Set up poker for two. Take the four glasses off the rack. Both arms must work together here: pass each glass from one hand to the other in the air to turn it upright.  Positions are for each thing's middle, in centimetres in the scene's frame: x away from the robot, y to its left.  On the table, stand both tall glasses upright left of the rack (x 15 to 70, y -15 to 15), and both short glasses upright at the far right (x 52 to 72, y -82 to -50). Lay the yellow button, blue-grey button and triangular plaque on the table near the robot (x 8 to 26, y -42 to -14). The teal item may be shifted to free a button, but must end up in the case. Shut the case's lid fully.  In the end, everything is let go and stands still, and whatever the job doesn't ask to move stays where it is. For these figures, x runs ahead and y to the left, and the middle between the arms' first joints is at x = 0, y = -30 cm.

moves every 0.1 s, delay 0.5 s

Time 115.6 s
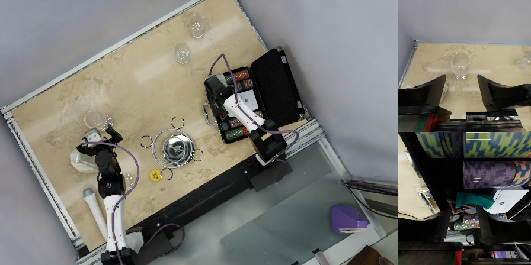C587 R529888296506599509594491533063 L404840270453535581585495552087

R501501497
R501501497
R501501497
R501501496
R501501496
R501501497
R501501497
R501493496502500502500
R501485495504500504500
R502473492509499508500
R502461488512499511500
R493454469511498513500
R482452455510497515500
R476457437506497517500
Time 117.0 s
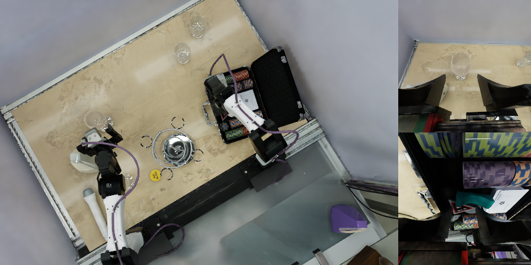C587 R529887296505599511594492532063 L404840270453535581585495552087

R479463426502498519500
R489468420498499520500
R495470417495499520500
R498470417493495519500
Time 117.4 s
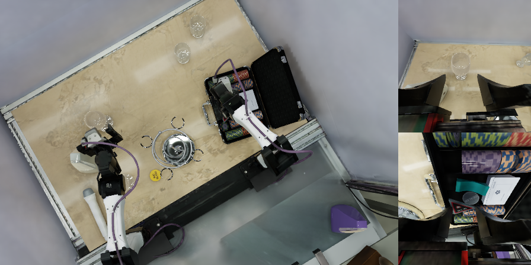C587 R528876289494597523594498533063 L404840270453535581585495552087

R499470417492491517500
R491466423496484513500
R483462430500479509500
R465457442509477506500
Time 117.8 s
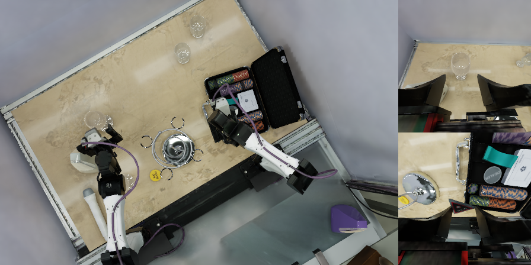C587 R523865265473593524590516541063 L404840270453535581585495552087

R448453450515477507500
R438462452519479507500
R435470451520481508500
R435481449518485508500
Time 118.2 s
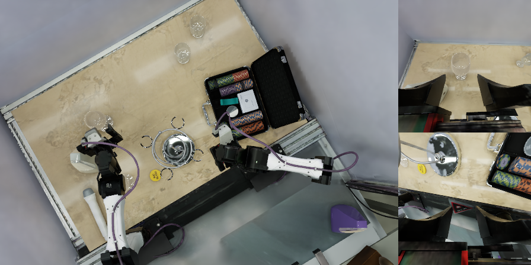C587 R522856237456589509575531559063 L404840270453535581585495552087

R433485447516488510500
R432501450513494507500
R432514454510500505500
R433529471505510501500
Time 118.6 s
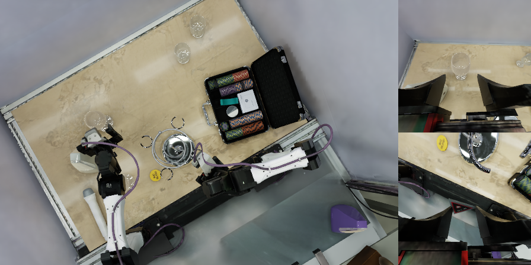C587 R508849218457590509555518582063 L404840270453535581585495552087

R434538485501518499500
R439543507497527498500
R441545524494533497500
R450543534492535496500
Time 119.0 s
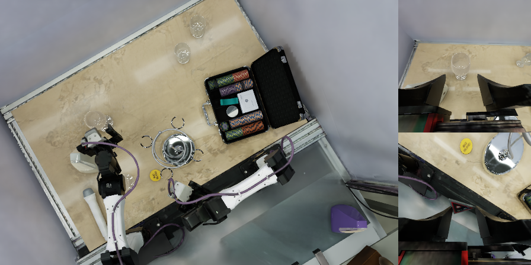C587 R490853201457589517545505589063 L404840270453535581585495552087

R456540533491534496500
R468532522492526498500
R476526513493519500500
R485516504495511502500
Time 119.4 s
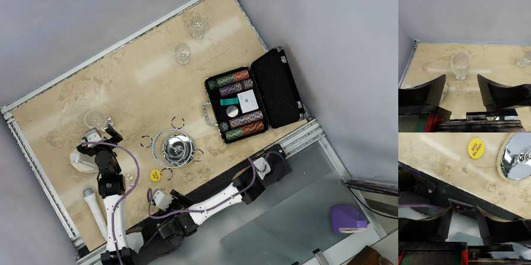C587 R474872199471592527562496578063 L404840270453535581585495552087

R486509498496506504500
R487504496498502505500
R490503497499501504500
R493502498
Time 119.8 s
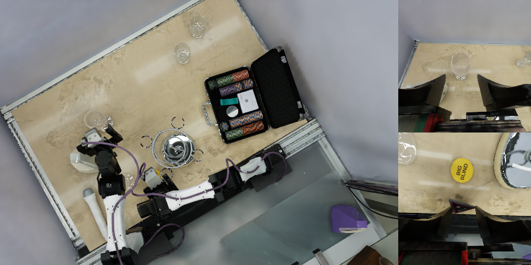C587 R465888211488595529583494555063 L404840270453535581585495552087

R494502500
R496501500
R497501501
R497501501
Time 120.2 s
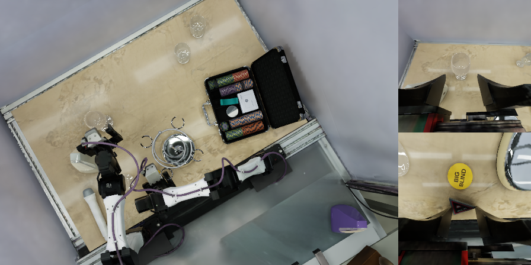C587 R462890210487595527586497551063 L404840270453535581585495552087

R498501501
hold
hold
hold
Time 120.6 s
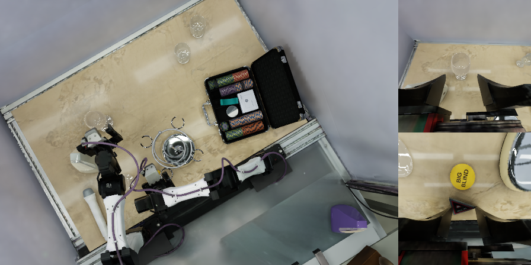C587 R462890210486595526586499551063 L404840270453535581585495552087

hold
R500501501501500500514
R500501501501500500514
R500500501500500500512
R500497501
R500496501
R500496500
R500496500
R501485500499500503500
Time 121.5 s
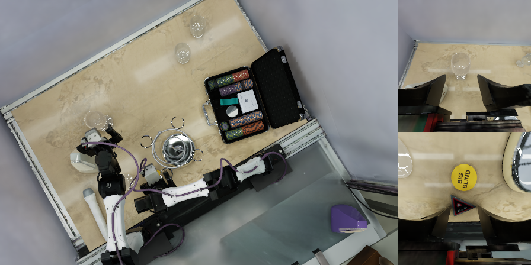C587 R461892210486595526586499551076 L404840270453535581585495552087

R501474499499500505500
R519467490496502505500
R536461480493504505500
R559459470490507503500
R571460460487509502500
R581470462486512500494
R586480468486514497494
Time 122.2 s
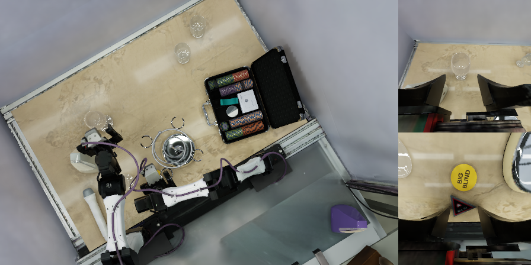C587 R462892210486595527586498550076 L404840270453535581585495552087

R588485486487515495488
R586484499487515495491
R574479524487511497493
R563475543487506499500
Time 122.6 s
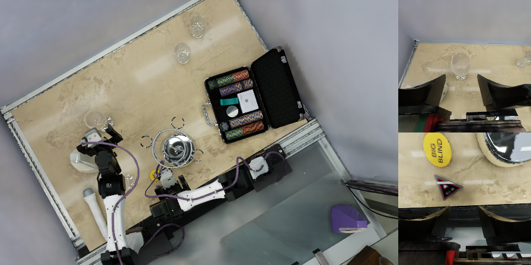C587 R483884203488597522589501546075 L404840270453535581585495552087

R546472561491498503500
R535472574495492505500
R527474579501485505500
R525477580506480505500
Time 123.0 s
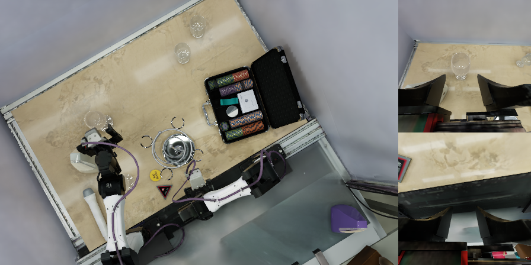C587 R511882204495599515593499536062 L404840270453535581585495552087

R524483581510480501500
R525488583513481499500
R524495584513485495500
R521498586513488494500
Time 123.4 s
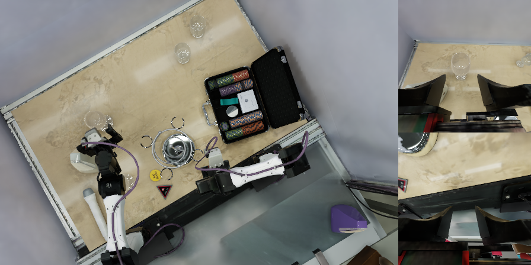C587 R520873226487599509595510529062 L404840270453535581585495552087

R517504586510493494500
R511508588509497496500
R506509581508499499500
R503507575508500501500
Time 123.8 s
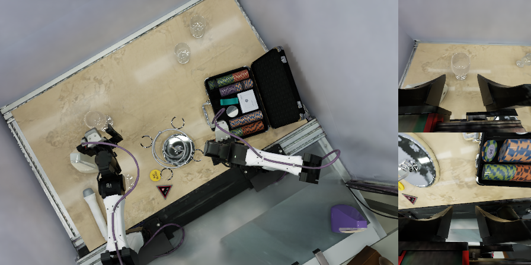C587 R526870254486597518594507533062 L404840270453535581585495552087

R500502560508498503500
R499499549508498504500
R495493533508497504500
R492489522507496505500
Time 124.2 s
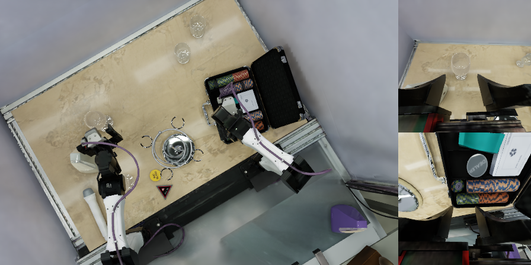C587 R535876278499598520596496527062 L404840270453535581585495552087

R490487516506496504500
R490487514506497504500
R491487512505497504500
R491488511505498504500
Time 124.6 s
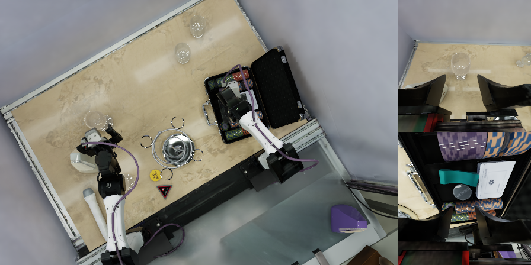C587 R538881290501598522597493524062 L404840270453535581585495552087

R492489510504498504500
R495492506503499503500
R497495502
R498497500
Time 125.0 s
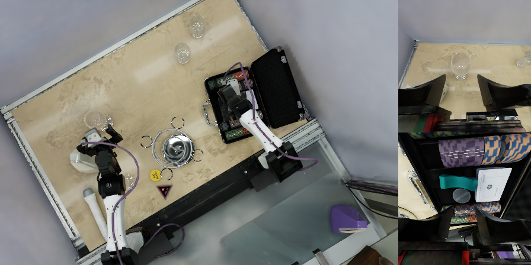C587 R538881292500597523597494525062 L404840270453535581585495552087

R499498499
R499498499
hold
hold
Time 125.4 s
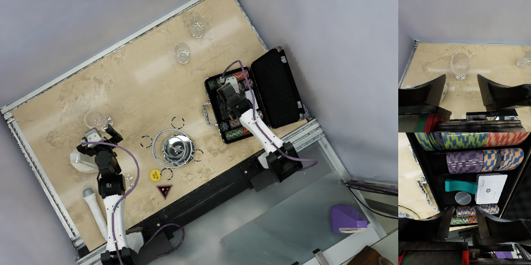C587 R536879294498596527596495527062 L404840270453535581585495552087

hold
hold
hold
R500508500496500498500
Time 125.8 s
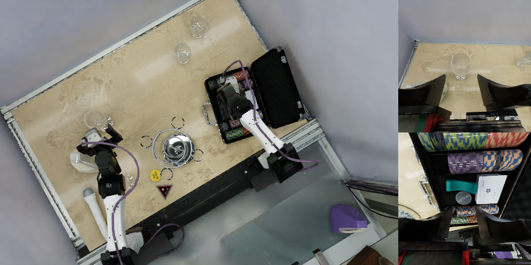C587 R536878294497596527596496527062 L404840270453535581585495552087

R500515500493500496500
R500520500491500494500
R500524499490500493500
R501521498491500494500
R501519499492500494500
R501517499493500495500
R501517498493500495500
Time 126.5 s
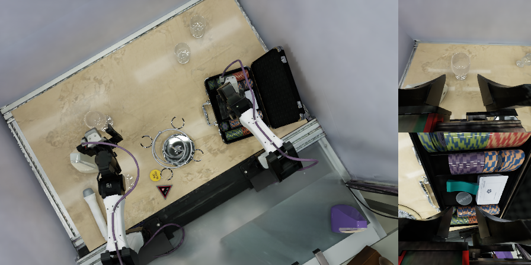C587 R535880295499597524596495527062 L404840270453535581585495552087

R501513498495500496500
R501508498497500497500
R501504499
R500503499
